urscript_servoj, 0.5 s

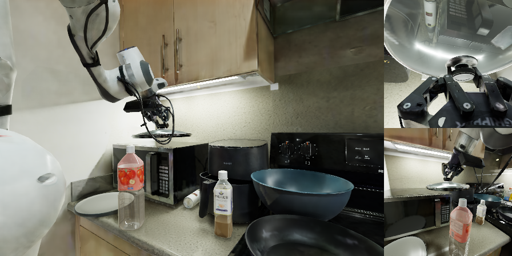R joints 1 -5 22 -122 -20 155 32, 621 255 330, 65 8 -76, -14 99 -1, 41. Camera -39 -291 316, 86 51 0, 51 -86 -1
servoj([0.0148, -0.0935, 0.3892, -2.1228, -0.3562, 2.7000, 0.5651])
rq_move(138)

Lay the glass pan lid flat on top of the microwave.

servoj([0.0241, 0.1763, 0.4086, -1.8404, -0.4358, 2.7078, 0.5125])
rq_move(253)
